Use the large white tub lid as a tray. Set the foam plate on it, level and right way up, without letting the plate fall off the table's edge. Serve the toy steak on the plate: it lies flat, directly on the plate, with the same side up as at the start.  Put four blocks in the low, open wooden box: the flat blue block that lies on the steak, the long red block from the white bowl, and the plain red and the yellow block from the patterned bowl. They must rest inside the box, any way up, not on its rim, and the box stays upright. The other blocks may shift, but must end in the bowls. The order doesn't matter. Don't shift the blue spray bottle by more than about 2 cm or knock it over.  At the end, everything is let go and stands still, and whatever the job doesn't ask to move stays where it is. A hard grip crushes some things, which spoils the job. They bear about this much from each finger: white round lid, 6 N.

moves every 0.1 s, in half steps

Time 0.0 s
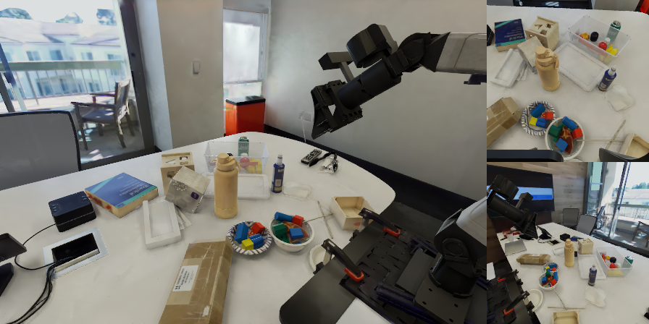C527 R553553395454566559577497564074

R490512500502488494464
R480522502504478488464
R460560500504460474477
R442596499500444462500
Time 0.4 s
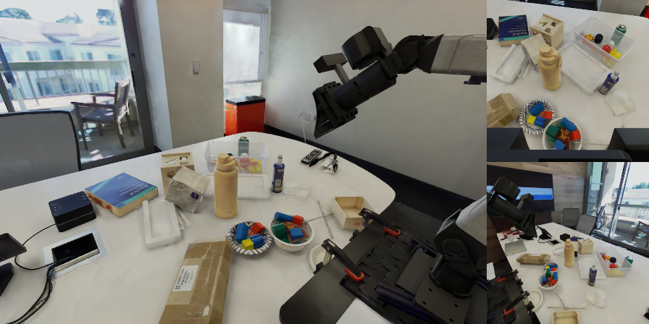C527 R550555395452567556570491571035

R430630495495432450508
R430650491491428444500
R434654487489426444500
R436648487489426444500
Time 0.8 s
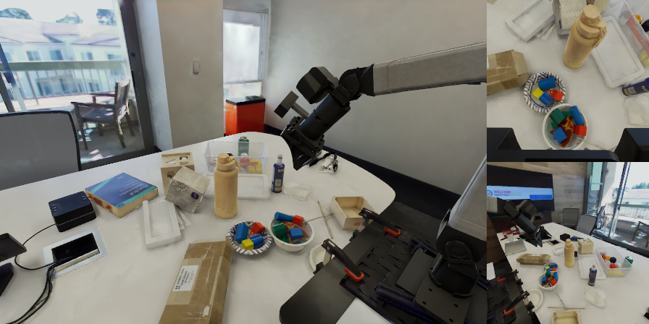C527 R540575394456582537543482589038

R436636489491426448500
R438628489491426448500
R446630483487426446500
R454636480485426442500
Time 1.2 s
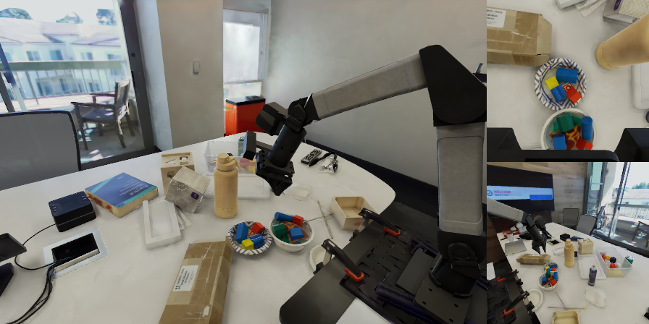C527 R526599393471594517499482598038

R456636480485428442500
R458634480485430442500
R460620488490444454500
R462608494494458464500
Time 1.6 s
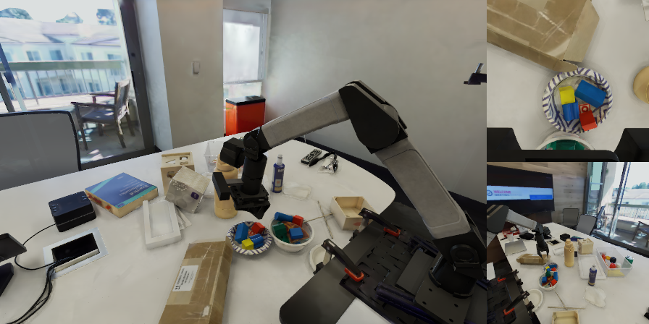C527 R514620391488599505465492593038

R476598500498476478500
R480592504500490488500
R498584498498496490500
R504578498498498490500
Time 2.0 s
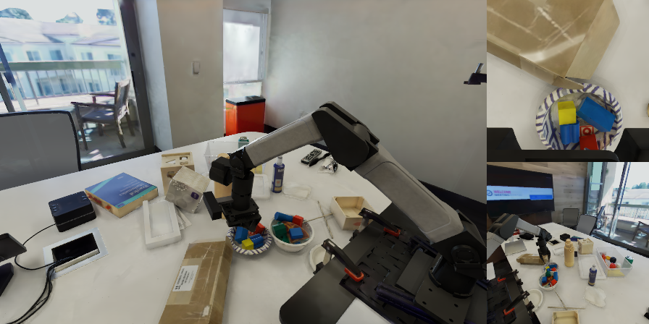C527 R510632392493600503459495591038

R508556496498498492500
R506536496500498494500
R506520498
R504516498
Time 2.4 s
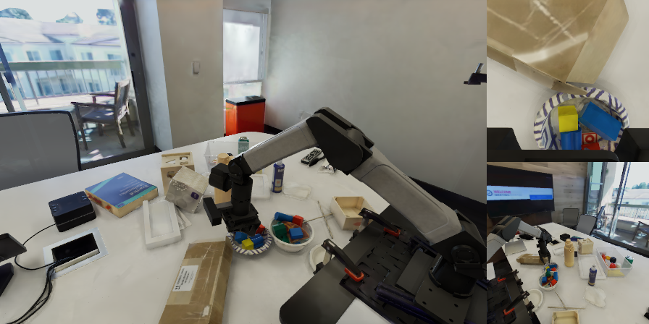C527 R510636392494600502459495591038

R506516496
R508516496500498494500
R508516496500498494500
R508516496
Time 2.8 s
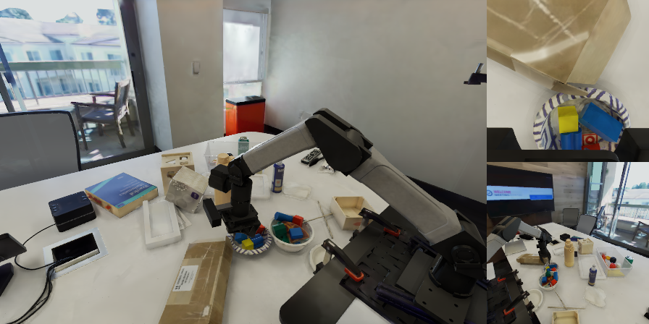C527 R510637392495600503459496591038

R506510496
R504504498
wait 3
R498508502
R496520504500498498500
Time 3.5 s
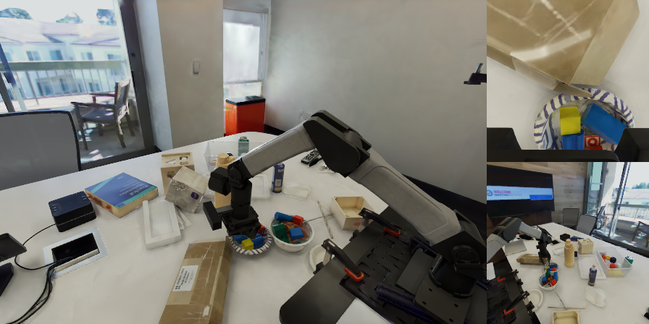C527 R510638392496600503458496591038

R494532504
R496540502500496496500
R498538498
R492534500
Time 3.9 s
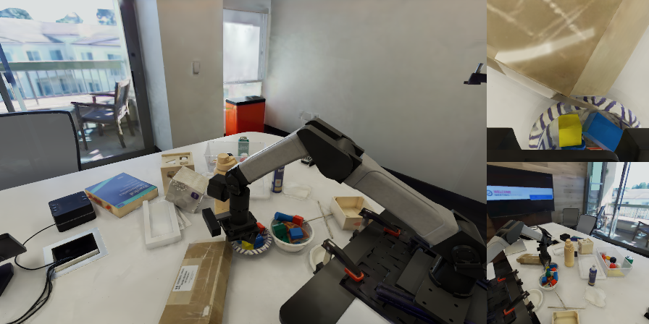C527 R510644392499600502457498590038

R490518502
R488508504
R492502504
R492500504
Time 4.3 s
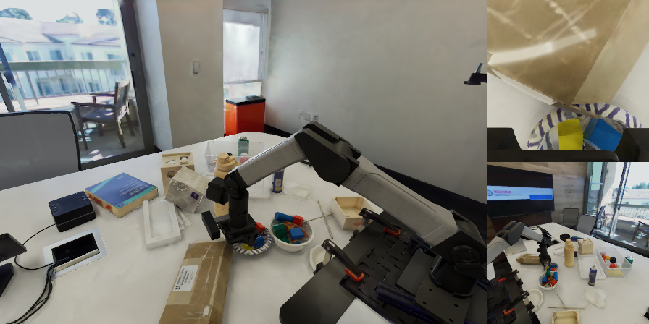C527 R510646392499600502457498590038

R494500504
R494500504
R496500502
R496500502
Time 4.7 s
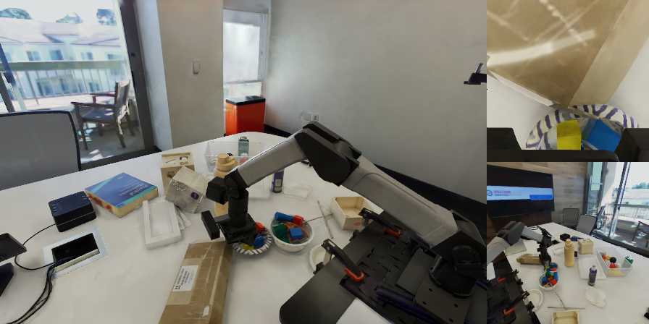C527 R509646392498600503457497590038

hold
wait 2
R504506498498500498500
R506510496498500496500
R506512496
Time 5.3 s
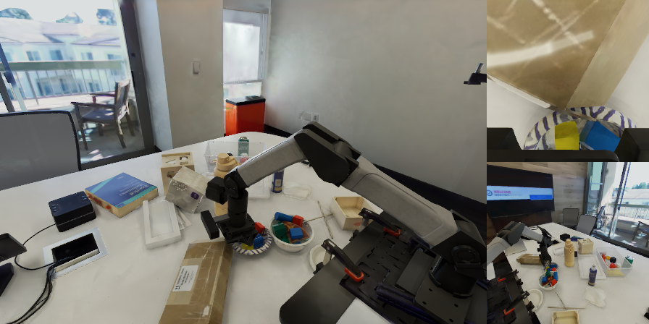C527 R509646392498600503457496590038

R512514494496500494500
R516516492496500494500
R514514492496500494500
R512512492496500494500
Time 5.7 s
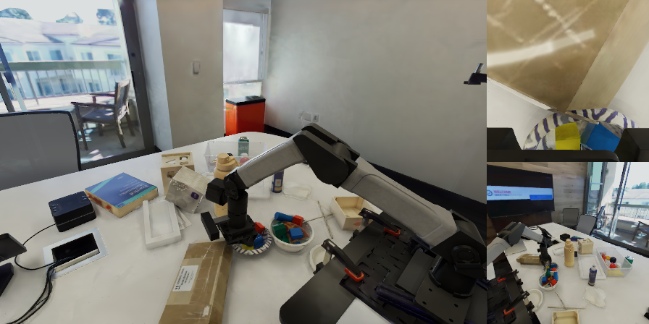C527 R509647392499600503457497590038

R512512494
R510510494
R510508494
R510506494
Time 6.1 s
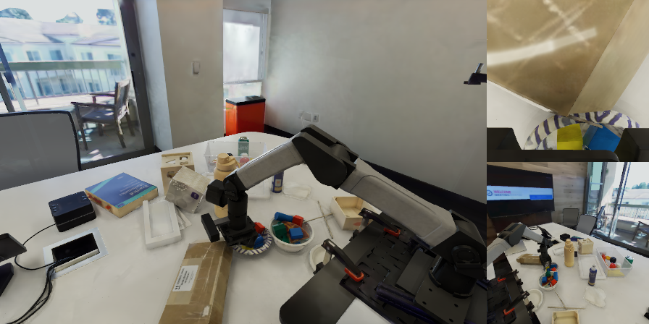C527 R510648392500600502456498590038

R508502494
R506502494
R506500496
R504500496
